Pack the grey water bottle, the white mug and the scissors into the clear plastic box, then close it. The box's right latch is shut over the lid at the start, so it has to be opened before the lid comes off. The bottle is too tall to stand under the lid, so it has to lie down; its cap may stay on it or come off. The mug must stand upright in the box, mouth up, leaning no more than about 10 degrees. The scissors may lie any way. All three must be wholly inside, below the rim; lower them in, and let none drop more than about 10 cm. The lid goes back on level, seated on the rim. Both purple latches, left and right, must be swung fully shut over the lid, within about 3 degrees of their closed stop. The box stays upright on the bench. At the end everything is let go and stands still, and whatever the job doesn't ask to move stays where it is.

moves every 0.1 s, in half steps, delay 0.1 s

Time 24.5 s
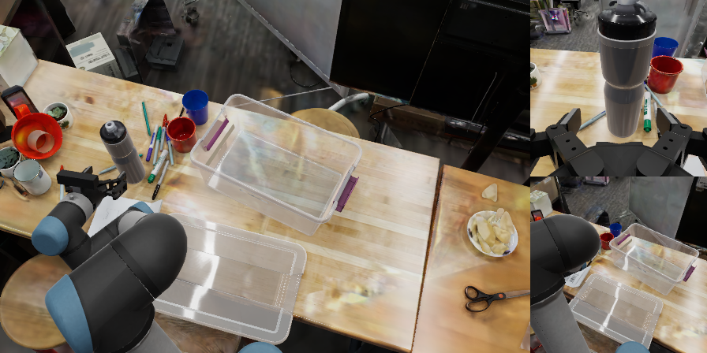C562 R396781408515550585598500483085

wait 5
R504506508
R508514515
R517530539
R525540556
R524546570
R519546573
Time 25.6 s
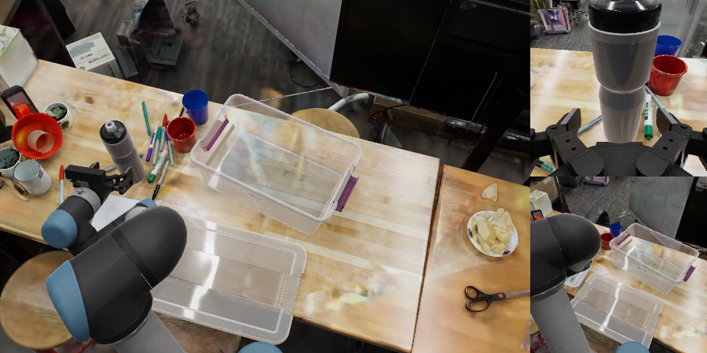C562 R399787415515550585598500483085

R512536562
R512528550
R507518531
R506516527
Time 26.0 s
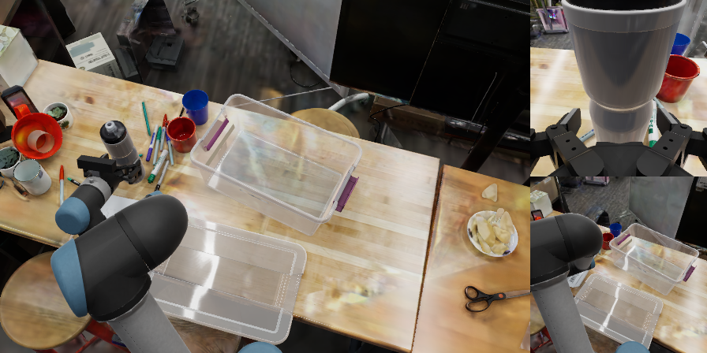C562 R402793426515550585598500483085

R503508516
R503504509
hold
hold
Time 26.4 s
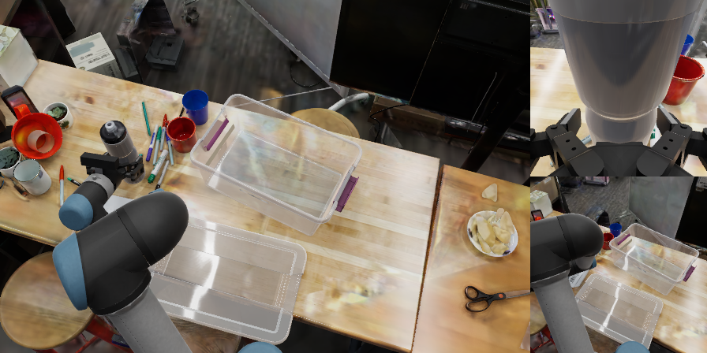C562 R402795428515550585598500483085

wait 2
R500498500500500500460
R500498500500500500460
R500500500500500500460
R500498500500500500460
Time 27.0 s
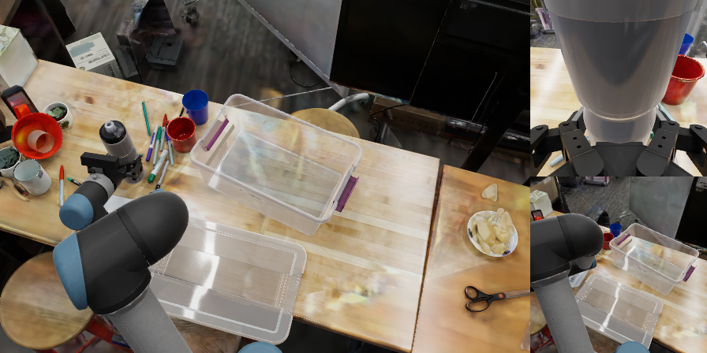C562 R402795428515550585598500483067

R500498500500500500460
R500498500500500500460
R500498500500500500460
hold
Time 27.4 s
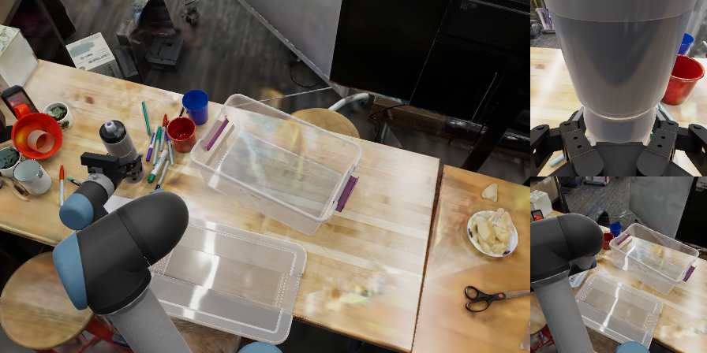C562 R402795428515550585598500483066

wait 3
R500484500499502502490
R500472500499504504490
R500432500497508510490
R500402500494512513490
R515366500488522524490
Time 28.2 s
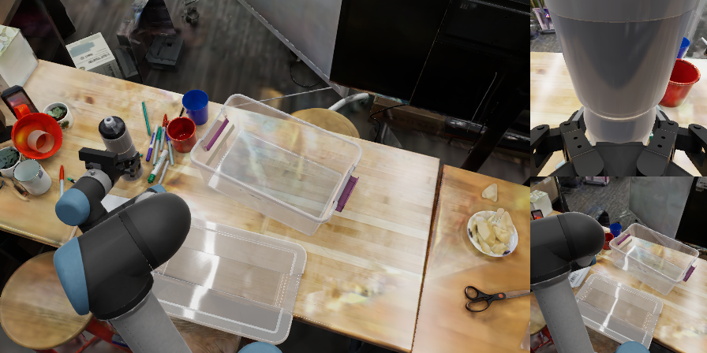C562 R402788428516552584598503480066

R528352504486528531490
R568368511480538544490
R593392516478544550490
R623432522475550555490
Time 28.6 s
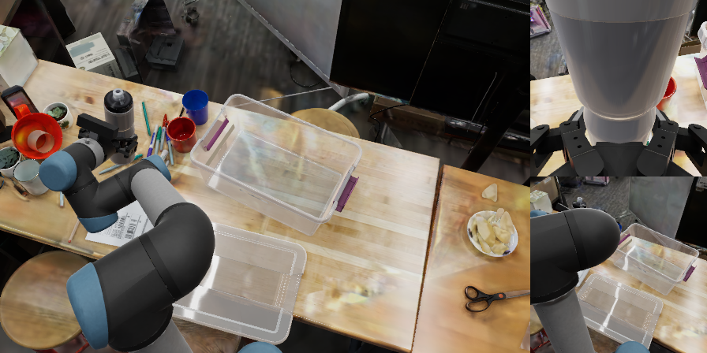C562 R409764429519564574590519461066

R631452524475550553490
R639468524475550555490
R639468524475548555490
R636474519475550555490
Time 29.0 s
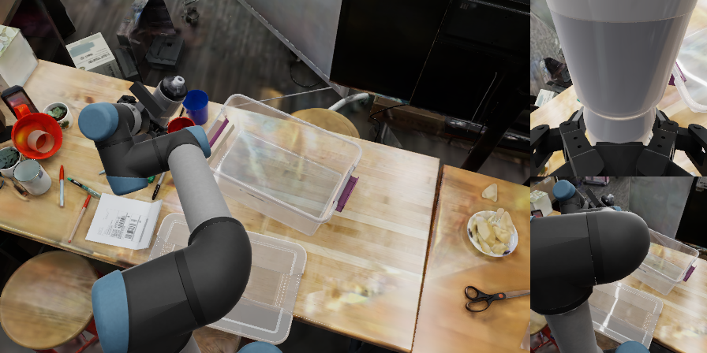C562 R436755434513583555559538429066

R634478514475550555490
R630490499475550555490
R627494489475548555490
R623508473473548554490
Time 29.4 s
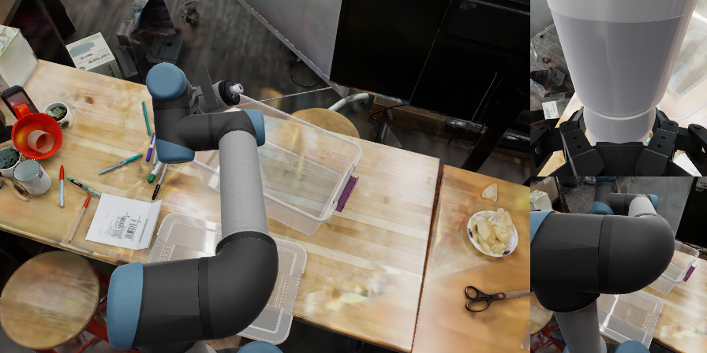C562 R457753435500592540525539411066

R620516464473550554490
R616528450473550554490
R614532443475550553490
R609538440476548551490
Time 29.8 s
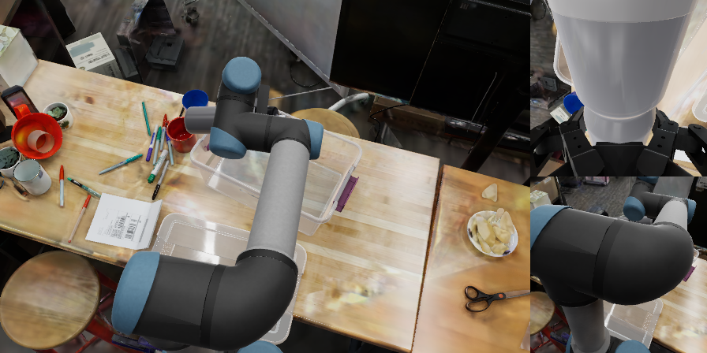C562 R478756428478594528485525404066

R604538442476546549490
R579560455479534540490
R559582466485526529490
R526624483493512515490
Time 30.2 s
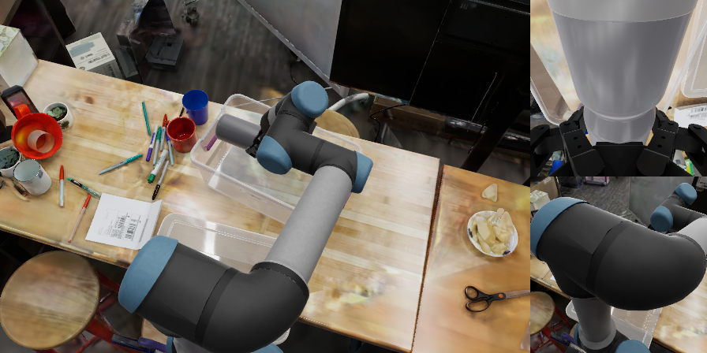C562 R496764419459588524457504410066

R513648492496506505490
R498664499
R499658497
R499632497
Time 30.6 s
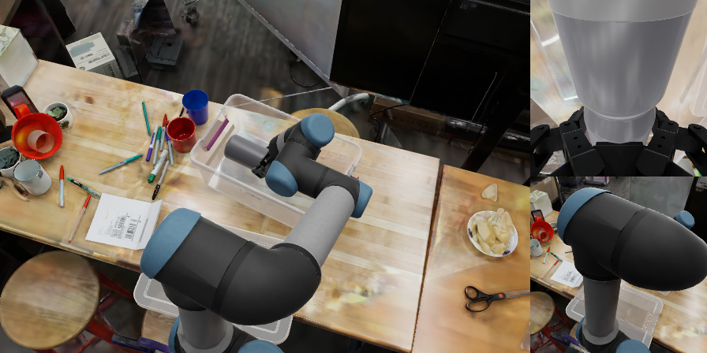C562 R498789418456587524453500412066

R499606497
R499572497
R499554497
R499538497
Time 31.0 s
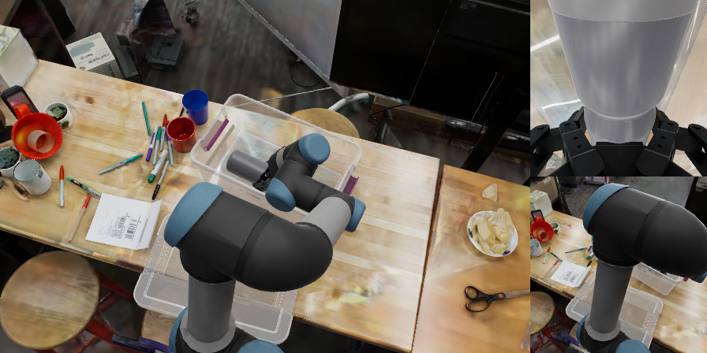C562 R498806418456587524453500412066

R499532497
R497522495
R497512495
R499506496
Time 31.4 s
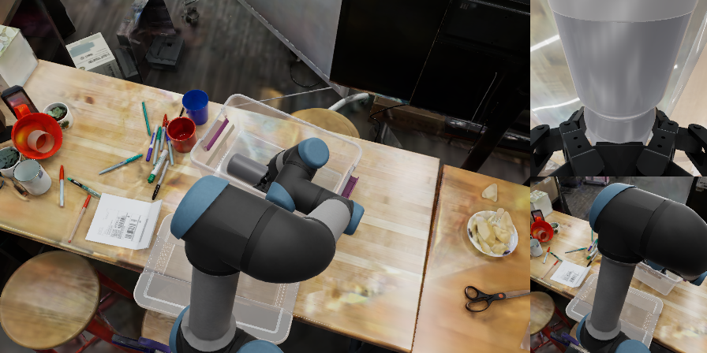C562 R498810418456587524453500412066

R499506497
R499508497499500502514
R499506497499500502514
R501504498500500500514
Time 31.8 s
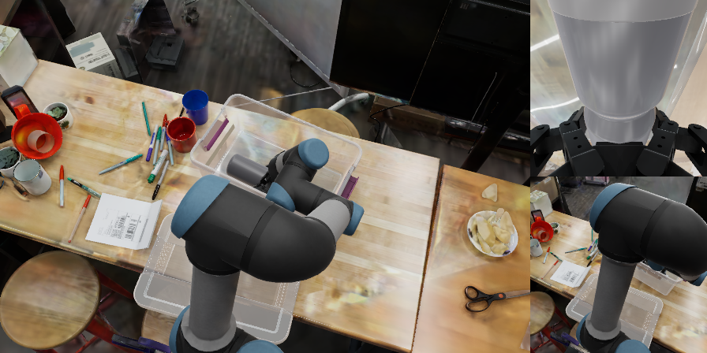C562 R498811417456587523453500412069

R500502500500500500510
hold
hold
hold
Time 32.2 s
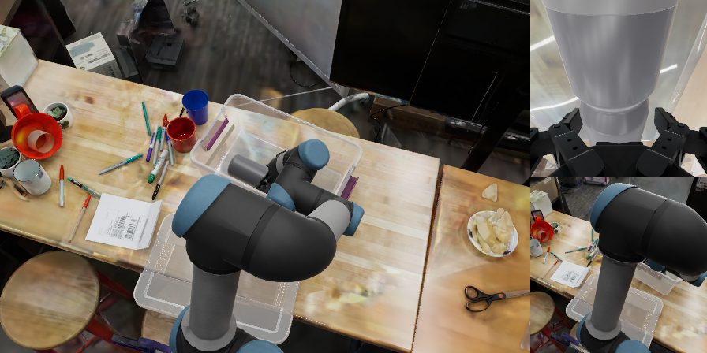C562 R498811417456587523453500412081

hold
R506490495
R511478493
R525444487499500497500
R533418483
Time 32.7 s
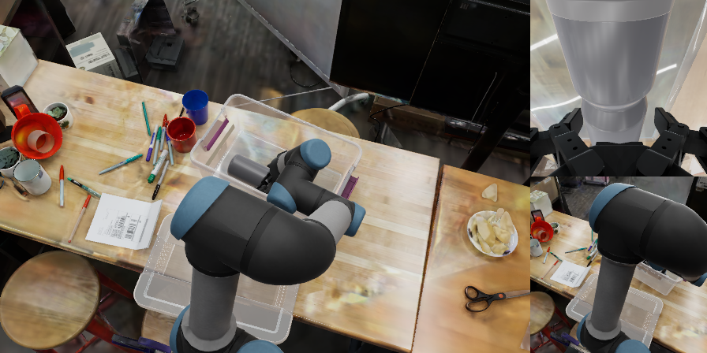C562 R499808416456587523453499412081

R524382491492500485500
R506366500487500473500
R489348509482500463500
R482344509482500463500
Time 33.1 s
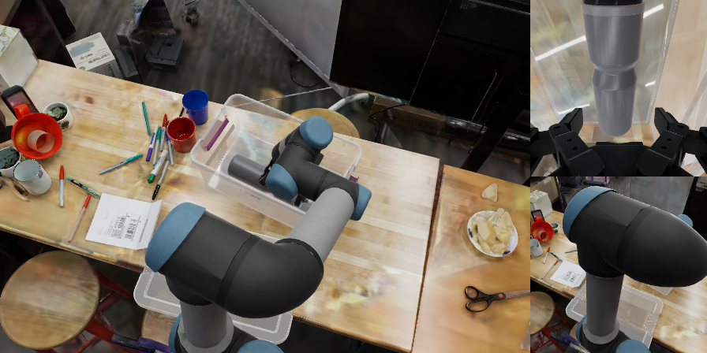C562 R502789415465592518453499412081

R458362508485494466500
R436382505489490469500
R394426498492480479495
R370454495497476484495
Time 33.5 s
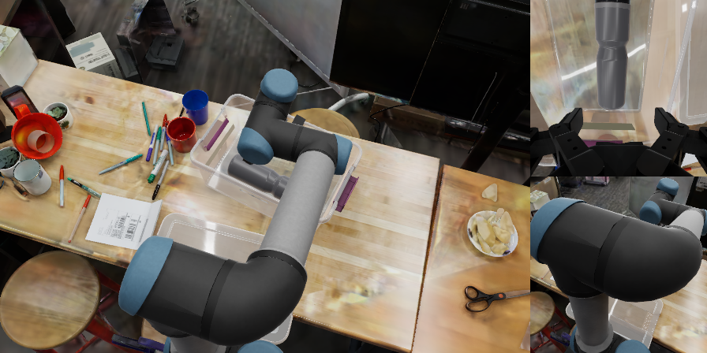C562 R493766416484598508457500410081

R350484491499472491491
R347492492500472492495
R345496494500472494492
R345496494500472494500
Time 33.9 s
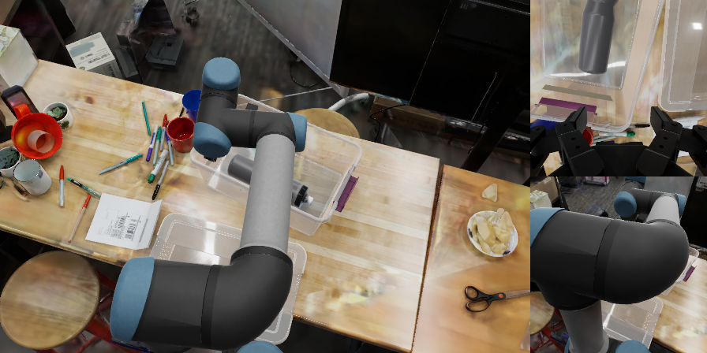C562 R467762415489599504472501404071

R345496492500472494493
R345498492500472494500
R345498492500470494492
R345498494500470494495
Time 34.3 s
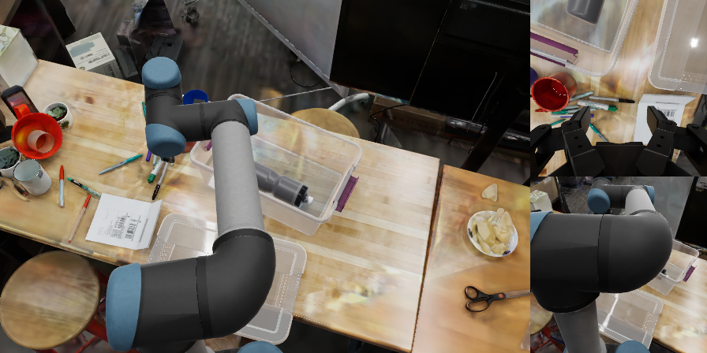C562 R439762413492600502490501401064

R345498492500470494492
R345498492500472494500
R345500492500472494493
R345500492500472494500
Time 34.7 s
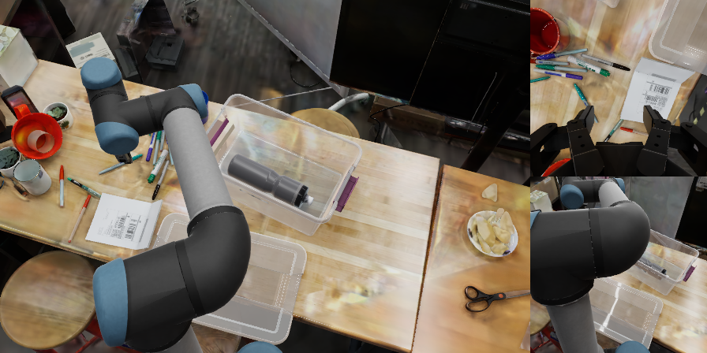C562 R411762411495600500508501400056

R345508492499474496492
R345512492501476496500
R348526490501478496493
R349536489501480496500
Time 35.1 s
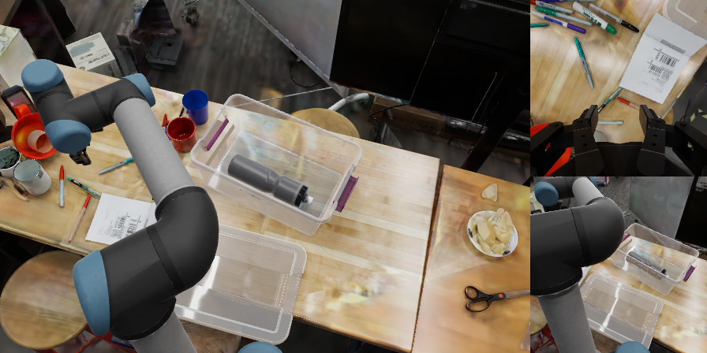C562 R383763410498600500524500403048

R355552488499486496500
R357560487499490496500
R364572487501494498500
R368580486
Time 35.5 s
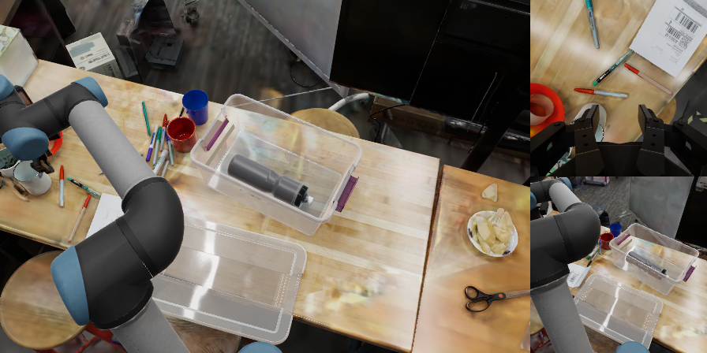C562 R357772408500600500533500406045

R385578487
R399570489
R431548493
R453534496
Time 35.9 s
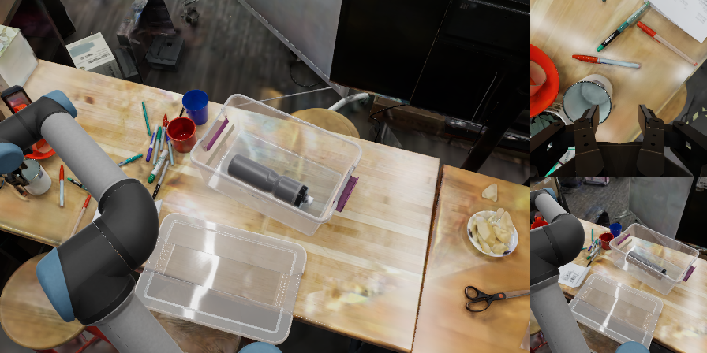C562 R337785406500600500534500406045

R480516496
R490508497
hold
hold
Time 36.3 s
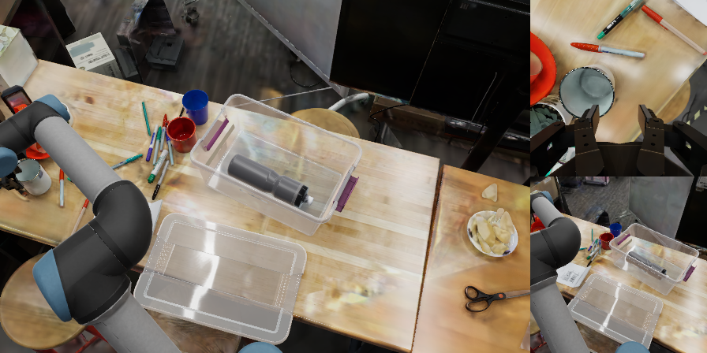C562 R333788405500600500534500406045

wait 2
R506510508
R512520516
R515546519
R512566516
R508566509
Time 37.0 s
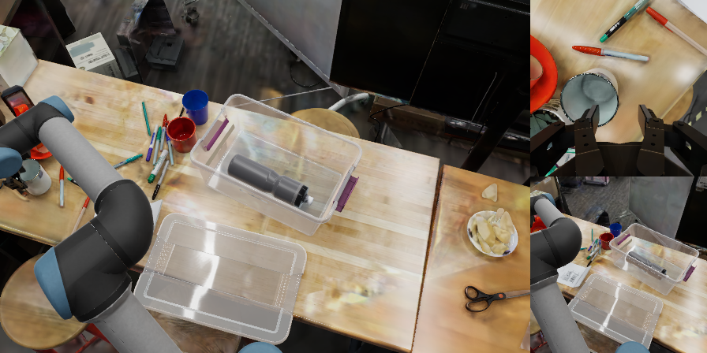C562 R335795407499600500534500406045

R505550506
R504524501
R504512501
R504504501
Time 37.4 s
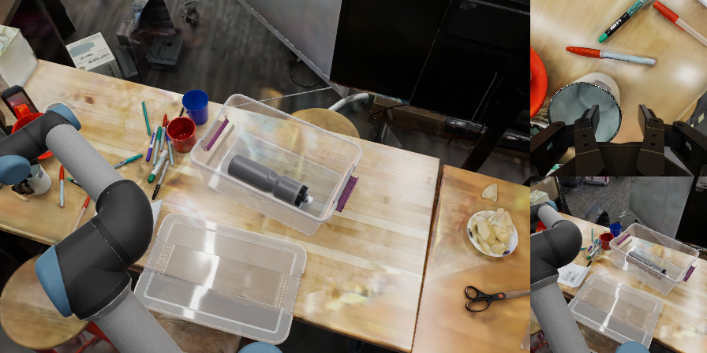C562 R335800408500600500534500406045

R503502503
R503502503
hold
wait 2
R500500500500500500460
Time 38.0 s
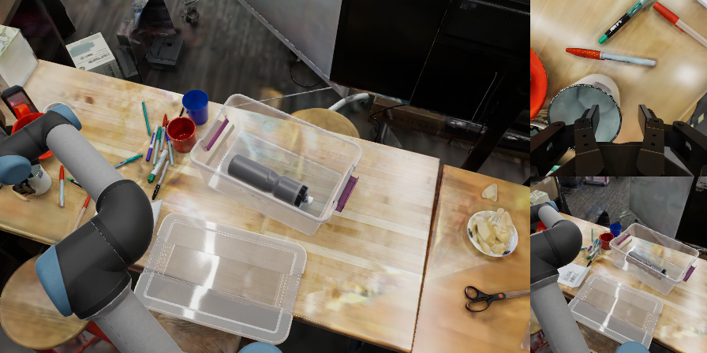C562 R335801408500600500534500406045

R500500500500500500460
R500500500500500500460
R500500500500500500471
R500500500500500500487
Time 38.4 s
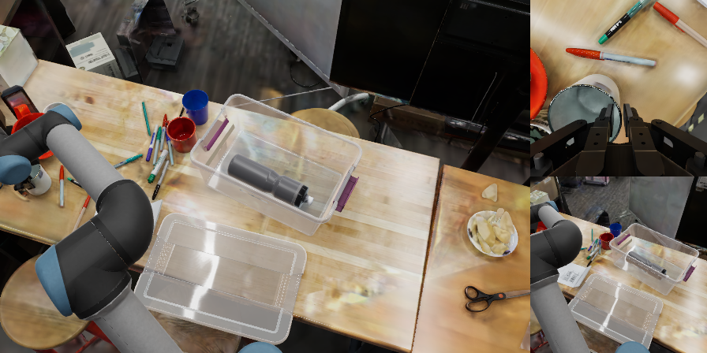C562 R335801408500600500534500406009

R500500500498500499495
R500500500498500499495
R500502500500500500495
hold
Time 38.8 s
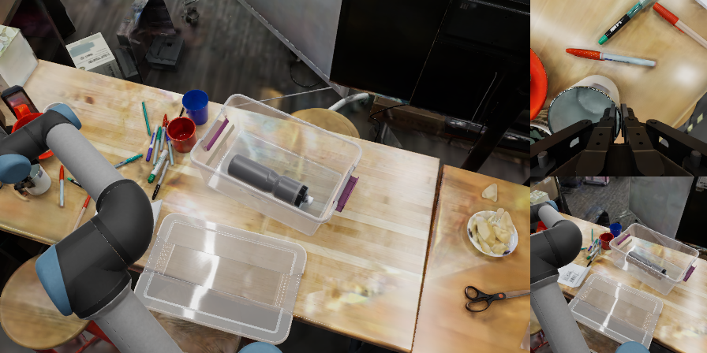C562 R335801408500600500534500406005

hold
hold
hold
R501486498
R501474496
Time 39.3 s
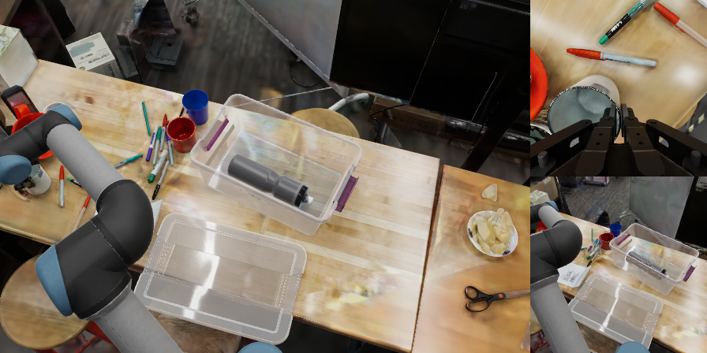C562 R335801408500600500534500406005

R504434495
R504400495
R508356494
R514338494
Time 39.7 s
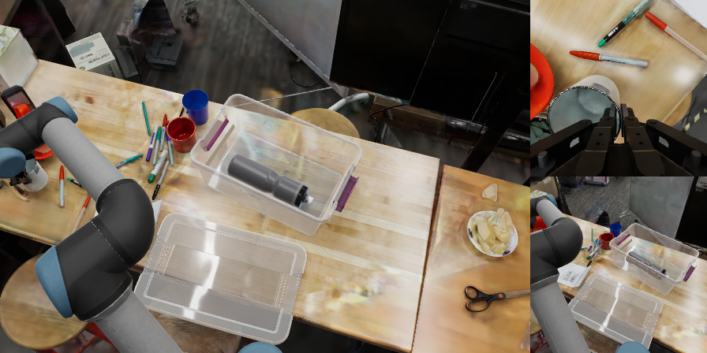C562 R337788407501600499534499406005

R542340505502506501495
R569354515502512501495
R609394534502520501495
R629420544503524503495
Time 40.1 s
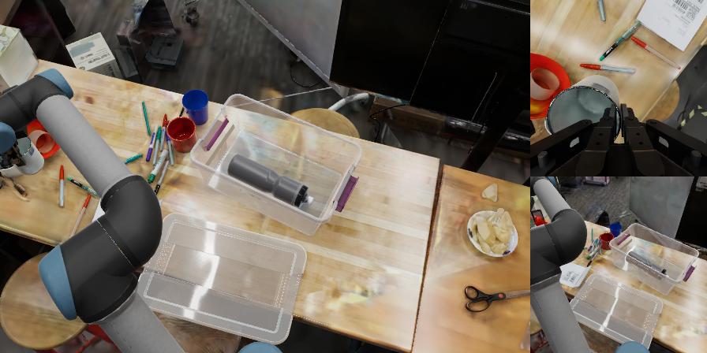C562 R345766408501600499529498404005

R647452552501528503495
R649462553501528503495
R649472553502528501495
R649472553504528501495
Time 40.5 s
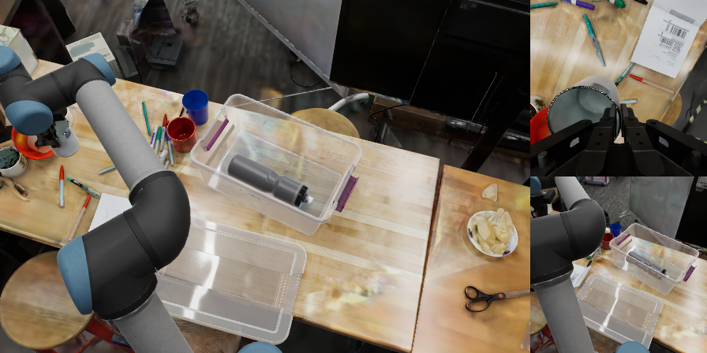C562 R374759418501600498511498401005

R647472554504528501495
R649472553501528503495
R649474555502528501495
R651474553502528501495
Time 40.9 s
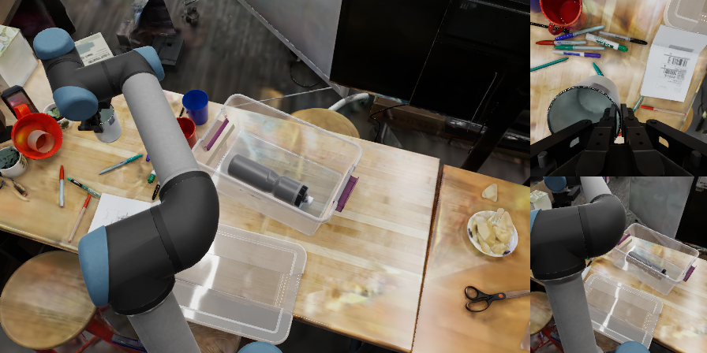C562 R398757427501600499496499400005

R649474553502528501495
R649472553502528501495
R649474553502528501495
R649474553502528501495
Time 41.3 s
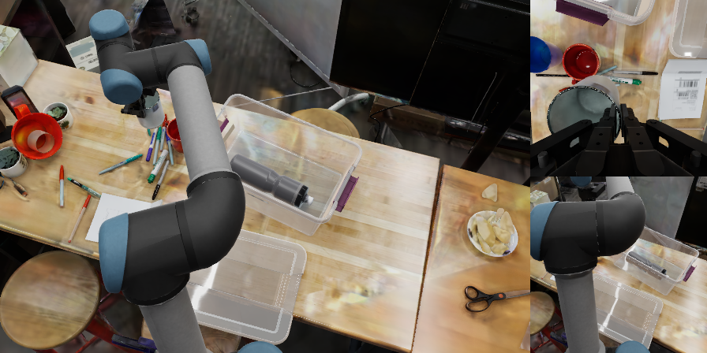C562 R425754437501600499478499402005

R650476551502528501495
R650476549502528501495
R652480537504526501495
R656484525504524501495
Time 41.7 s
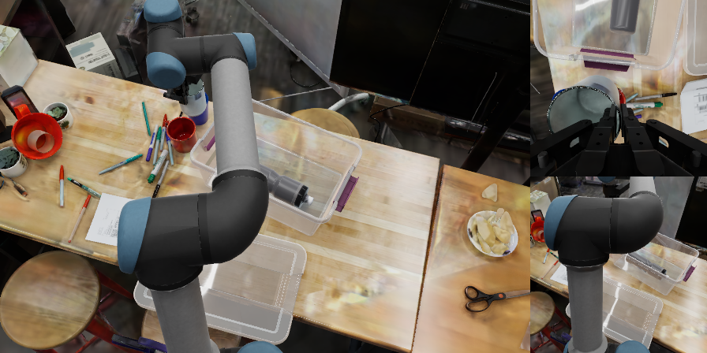C562 R452752446501600498462499408005

R649500494504516501495
R642512469502510501495
R608536456
R578552464
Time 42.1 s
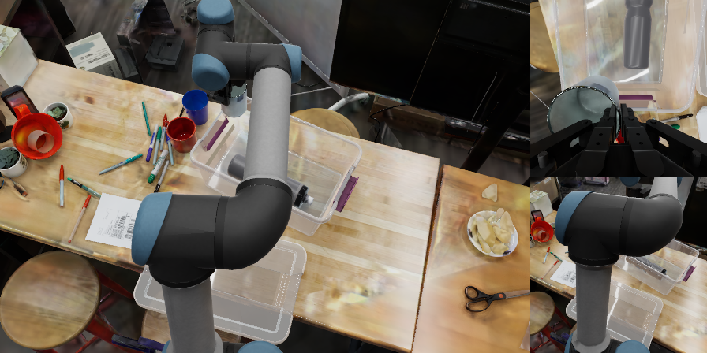C562 R481755443500600499453499412005

R538592480
R518616491
R502636501
R500640500
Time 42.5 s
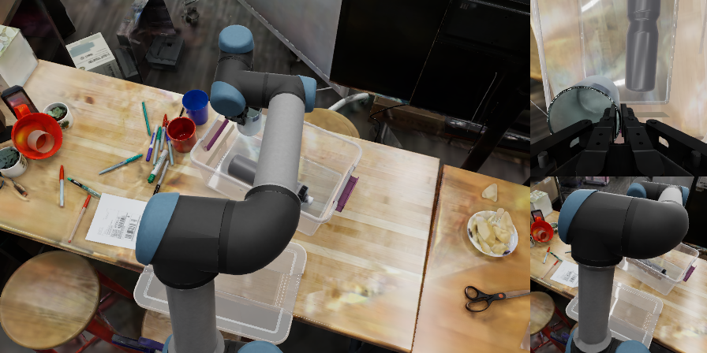C562 R486772440500600499453499412005

R499618502
R500594500
R499558502
R500542500
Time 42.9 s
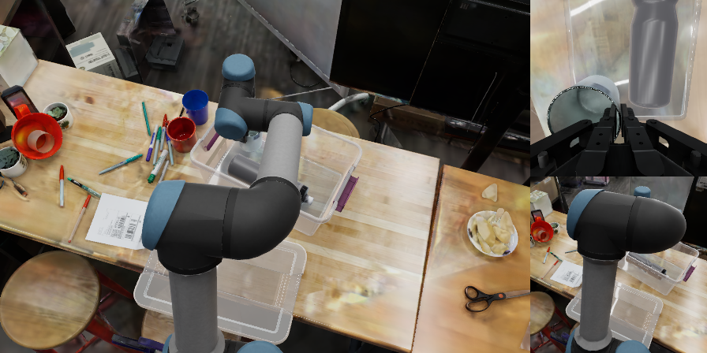C562 R486793440500600499453499412005

R499526502
R499522502
R499512502
R499504502
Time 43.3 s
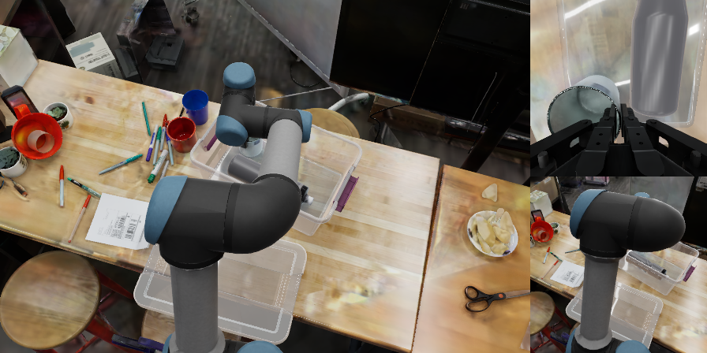C562 R486799440500600499453499412005

hold
hold
R499498502502500501525
R499500502500500500525
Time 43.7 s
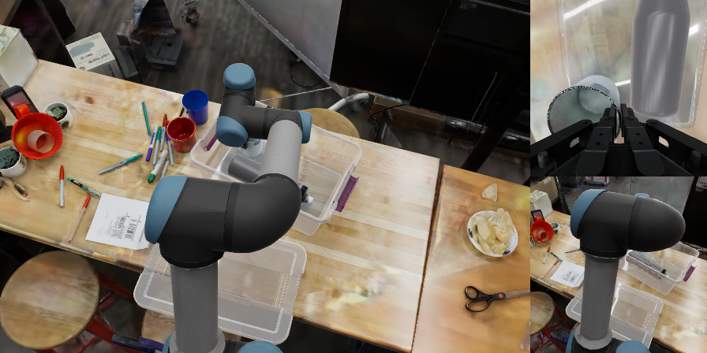C562 R486799440500600499453500412005

R500500500500500500525
R500498500500500500514
hold
hold
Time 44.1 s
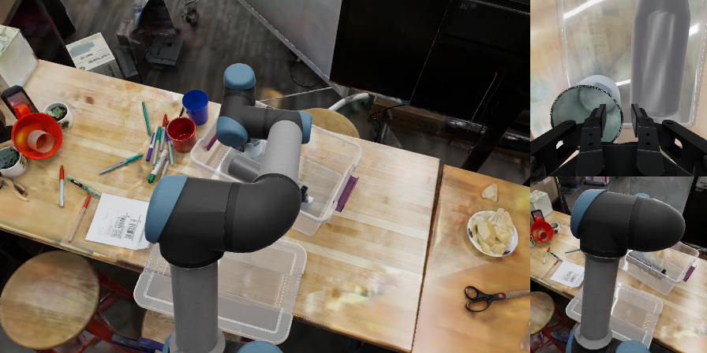C562 R486799440500600500453500412030

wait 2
R500486500
R500474500
R500436500
R499410502
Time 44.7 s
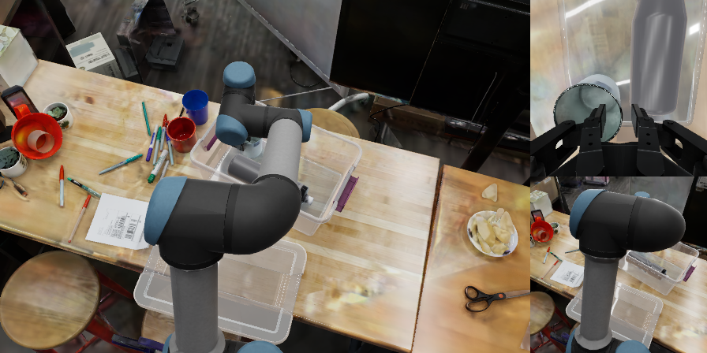C562 R486796440500600499453499412030

R499372502
R499358502
R516364488
R532386477500496500500
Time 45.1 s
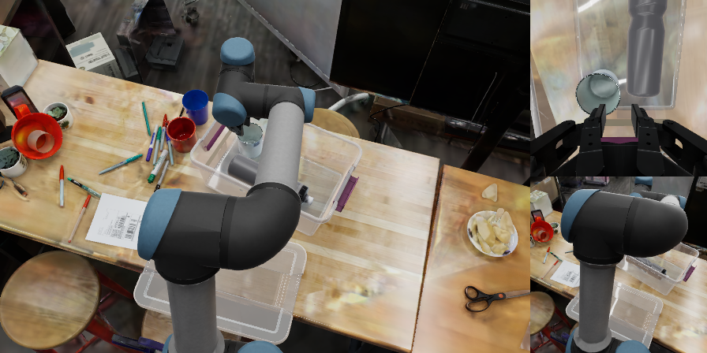C562 R486775440500600499453499412030

R570432450500494500500
R593460437500492500500
R615488419502492501500
R621494414502490501500
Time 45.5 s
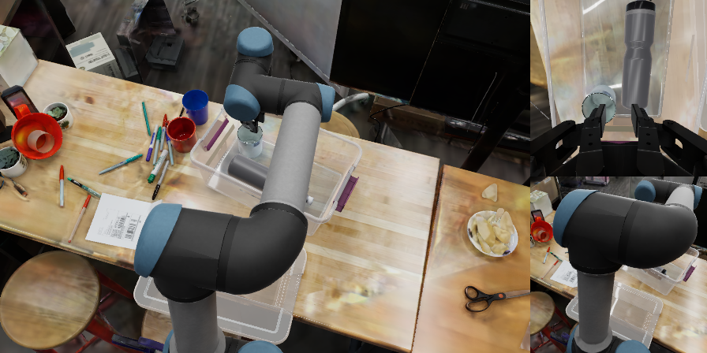C562 R498763431500600499456499410030

R625500409500490500500
R627502409500490500500
R625502409500490500505
R627502409500490500505
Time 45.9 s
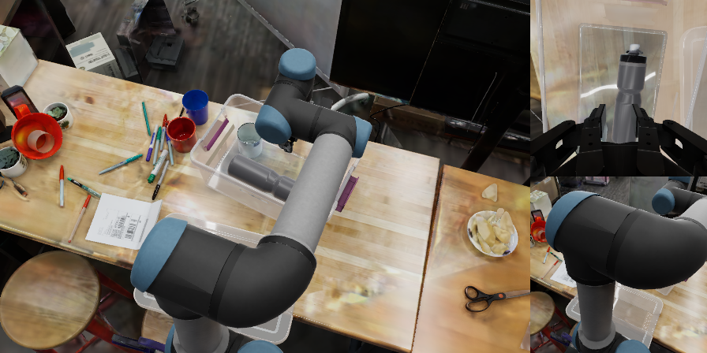C562 R521763415500600500462499408030

R624502411500490500506
R627502409500490500500
R625504407500490500500
R627502408500490500500
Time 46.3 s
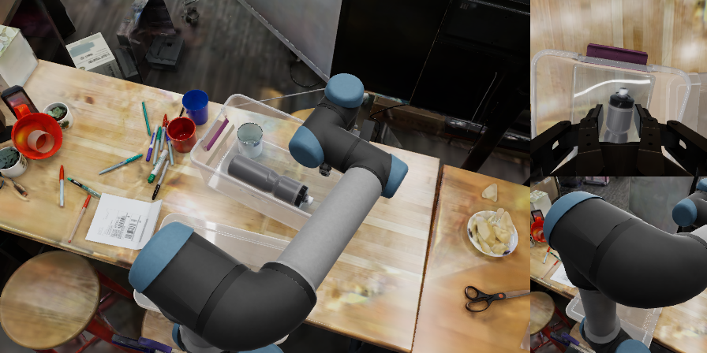C562 R546763397500600500468500405036

R625504409500490500500
R625504409500490500500
R625504409500490500500
R625504409500490500500
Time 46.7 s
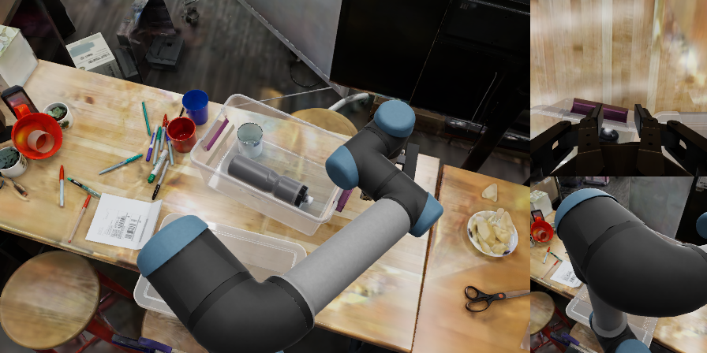C562 R566764383500600500474500404036

R625504409500490500505
R625504409500490500505
R627504409500490500506
R628506412500490500500
